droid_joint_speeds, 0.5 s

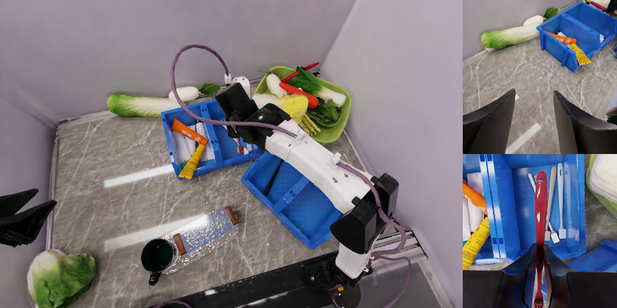R joints 27 117 109 -45 20 23, 477 -107 179, 67 -3 -74, -4 -100 0, 12. L joints 36 76 71 -32 73 35, 334 366 308, 76 -63 -17, -64 -77 0, 50. Camera 140 -4 758, 39 -10 -91, -25 -97 0

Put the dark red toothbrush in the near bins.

[0.01, -0.34, -0.39, -0.21, 0.27, 0.43, 1.00, 0.00, 0.00, 0.00, 0.00, 0.00, 0.00, 0.42]
